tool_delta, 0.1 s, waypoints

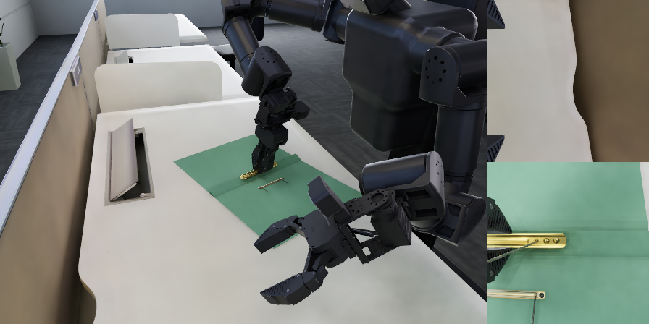R 51 577 937, -20 95 26, 57 33 -75, 16. L 17 486 430, -82 56 -7, -6 3 100, 108. Camera 609, 0 51 86, 100 0 0

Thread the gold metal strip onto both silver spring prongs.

R501499502499500500494
